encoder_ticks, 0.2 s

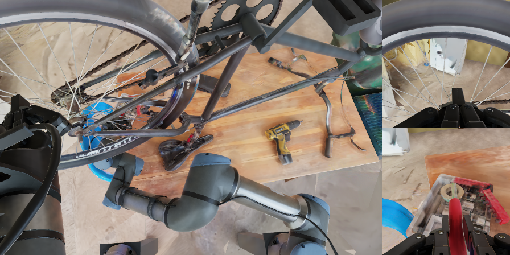R joints -22 -156 -60 -30 36 61, 637 345 64, 84 -7 -54, -9 -100 0, 19. L joints -98 -56 -84 -60 119 -16, 315 276 844, 88 35 -31, 40 -91 8, 0. Camera 143 40 1168, 35 -2 -94, -6 -100 0
1803,269,1368,1709,2461,2737,19,933,1406,1094,1361,3396,1865,0

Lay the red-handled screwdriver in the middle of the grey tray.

1788,260,1369,1733,2468,2714,0,933,1406,1094,1361,3396,1865,0
